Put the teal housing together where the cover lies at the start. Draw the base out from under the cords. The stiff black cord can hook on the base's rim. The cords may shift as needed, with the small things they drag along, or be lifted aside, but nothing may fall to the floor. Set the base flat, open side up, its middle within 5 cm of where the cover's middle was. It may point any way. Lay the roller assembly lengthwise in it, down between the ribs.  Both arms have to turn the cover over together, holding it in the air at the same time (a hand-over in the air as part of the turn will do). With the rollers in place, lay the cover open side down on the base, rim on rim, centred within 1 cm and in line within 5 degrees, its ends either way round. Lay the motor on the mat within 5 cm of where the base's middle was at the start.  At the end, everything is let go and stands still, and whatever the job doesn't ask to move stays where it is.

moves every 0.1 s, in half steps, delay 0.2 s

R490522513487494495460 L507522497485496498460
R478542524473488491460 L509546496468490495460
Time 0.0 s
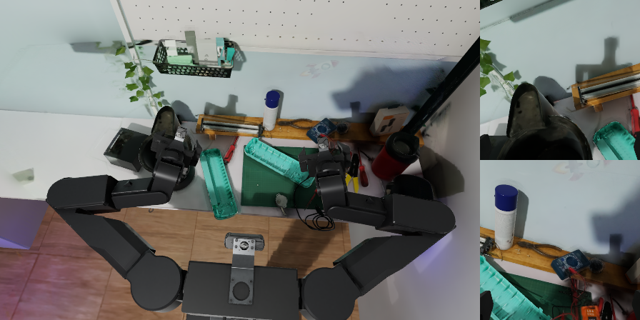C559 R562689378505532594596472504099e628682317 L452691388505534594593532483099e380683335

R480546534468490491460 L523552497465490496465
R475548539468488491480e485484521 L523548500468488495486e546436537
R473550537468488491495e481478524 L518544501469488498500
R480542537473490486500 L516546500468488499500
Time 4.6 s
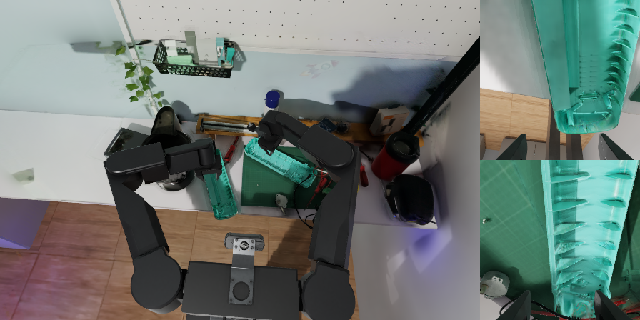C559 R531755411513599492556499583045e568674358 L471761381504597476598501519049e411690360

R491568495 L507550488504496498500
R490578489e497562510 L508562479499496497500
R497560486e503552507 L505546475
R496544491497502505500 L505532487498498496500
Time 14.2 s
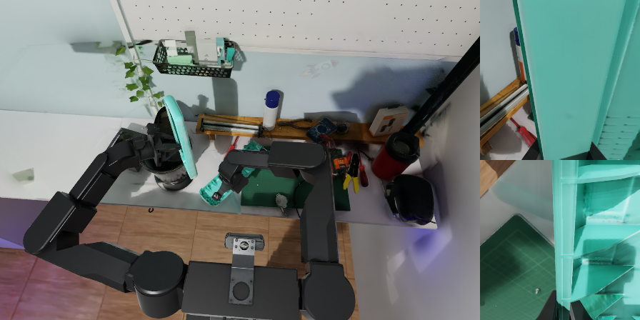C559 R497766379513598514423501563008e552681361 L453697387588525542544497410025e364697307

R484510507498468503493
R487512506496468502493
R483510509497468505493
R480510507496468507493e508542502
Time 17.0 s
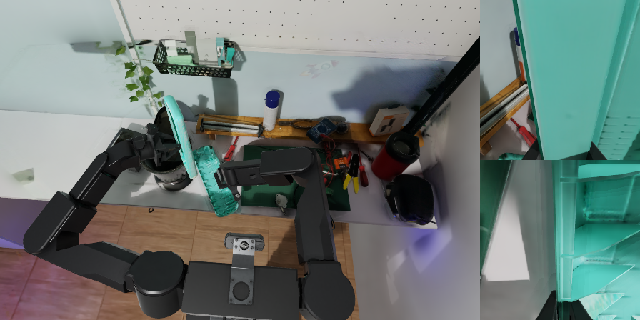C559 R486780388494599516408501461014e545687362 L453697387588525542544497410025e364697307

R510512506499504502507
R510510506
R504506500
hold
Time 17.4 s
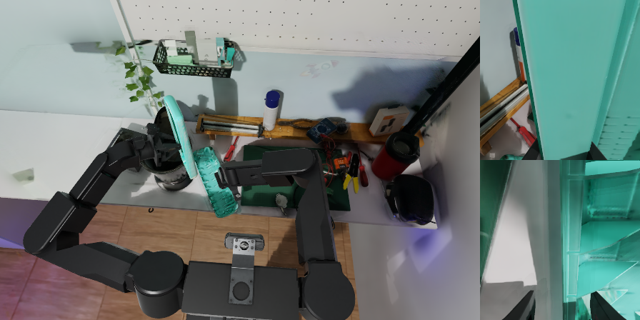C559 R487781389494599515407500463039e547688362 L453697387588525542544497410025e364697307

hold
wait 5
R500470500497500501500
R501440498496502502500
R501426503
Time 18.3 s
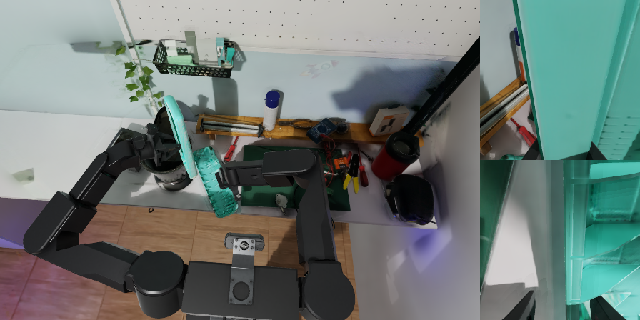C559 R487781389494599514407499463039e548687362 L453697387588525542544497410025e364697307

R505422496489506510540
R512434484475512518540
R522442487473516521540
R521446492475516522528
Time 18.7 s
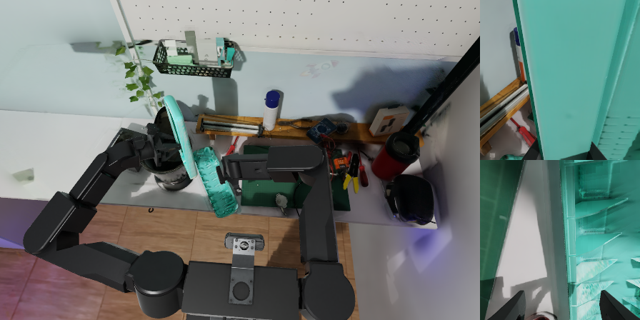C559 R489769388488599506405490470071e554683361 L453697387588525542544497410025e364697307

R514448488475514522517
R514450485475514522506
R515454486473516521500
R515456486473516521500
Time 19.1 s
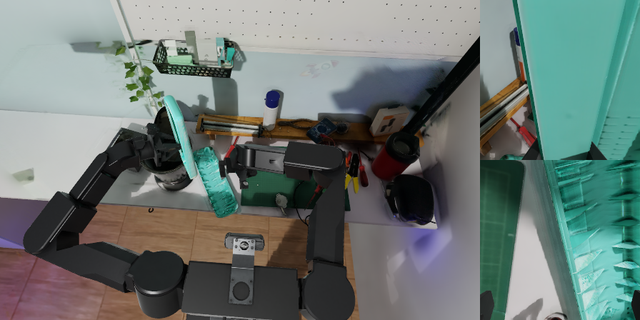C559 R494760386473596490405472486098e567682360 L453697387588525542544497410025e364697307

R514458488473516521500
R515462486471516522500
R519464488471518522500
R520464491471518522500
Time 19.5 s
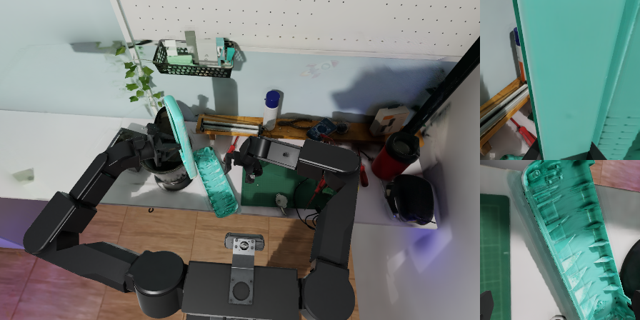C559 R497752383457587475410456504098e577683357 L453697387588525542544497410025e364697307

R520462491472518523500e542502483 L520506498502506501490
R518464490473518521500e540502484 L538512495502510501490
R523464493475516518500 L555516493500514500490
R517458491472518520500 L557520490500516500490
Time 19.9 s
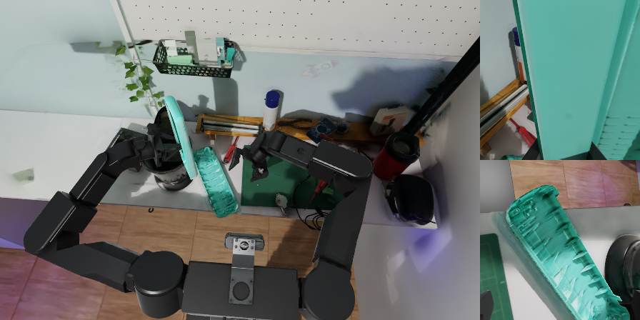C559 R501745380441572465420446525098e586685354 L455697386588524540542498409025e365698309

R515462490471518522500 L556522489500516500490
R515464490472516523500 L556526489497518501490
R517462491472518520500 L558526488497518501490
R516462493472518520500 L559526491500516500490
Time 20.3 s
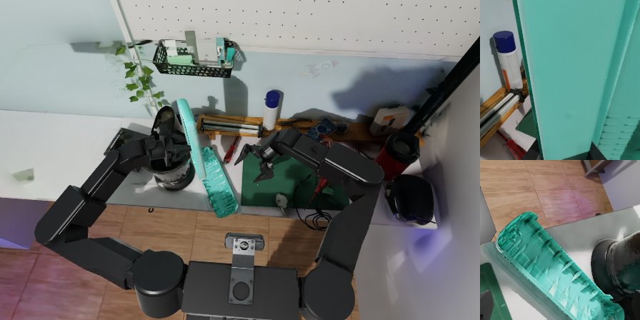C559 R504737378426554460433442546098e594688351 L464700385592524531532498405025e368701316

R514462492473516521500 L553522492500514500490
R514464492473518521500 L553524492497514501490
R514464492473518521500 L553526492499516502490
R514462488473516521500 L553524492499516502490
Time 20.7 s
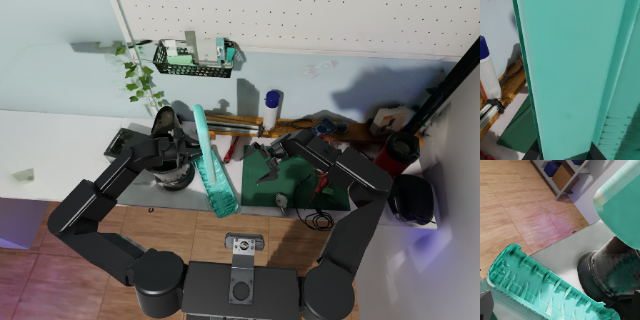C559 R507729377414534462449445566098e601693346 L474703384595523523524499403025e372705324

R511462486472514520500 L552522494499514502490
R510462483473514521500 L553520492499514502490
R509464482473514521500 L553518492500516500490
R511464478473512521500 L555518493502516501490
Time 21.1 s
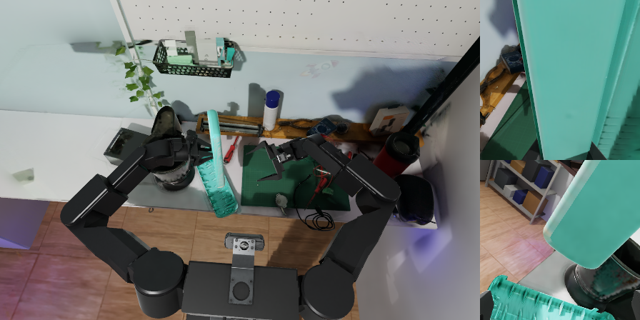C559 R510721376406513469467454582098e608697341 L484707382596524513514499401025e378708331

R510464480473514521500 L554516495500514500490
R509462477473514521500 L553516492502516501490
R508466475472512520500 L553516492502516501490
R506466474472510520500 L554514495500514500490
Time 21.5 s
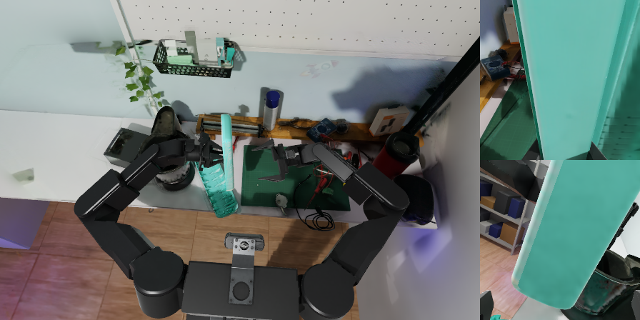C559 R513713375402493482485467593098e614700336 L493710381597523504504500400025e384712338

R507470472473510519500 L554514495502514501490
R507472472473512519500 L552514494502514501490
R499470471472512520500 L534508497501510503490
R488470470472510520500 L515502498
